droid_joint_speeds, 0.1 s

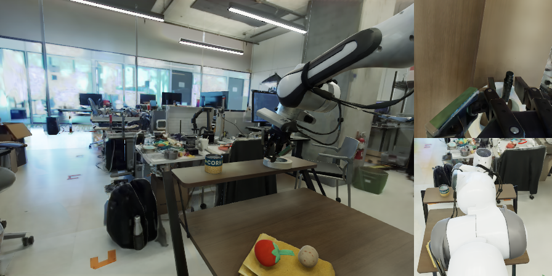R joints 4 63 -8 -56 16 136 68, 858 3 176, 29 9 -95, 93 21 31, 34. Camera 277 547 371, 89 -42 -17, -42 -91 5

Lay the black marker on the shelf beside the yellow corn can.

[0.00, 0.03, 0.00, 0.06, -0.01, -0.06, 0.03, 0.62]
